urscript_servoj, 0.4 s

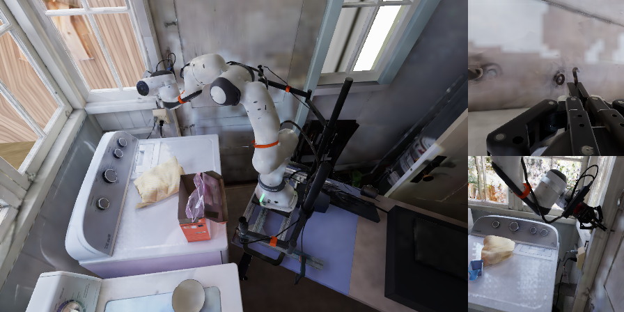R joints -14 30 9 -88 -79 120 5, 753 -269 290, 27 -85 -45, -34 35 -87, 5. Camera -124 664 1041, 29 -58 -76, -90 -44 0
servoj([-0.2528, 0.5160, 0.1658, -1.5362, -1.3875, 2.0971, 0.0872])
rq_move(241)

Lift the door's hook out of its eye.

servoj([-0.2726, 0.4974, 0.1680, -1.5621, -1.3980, 2.1447, 0.1367])
rq_move(194)
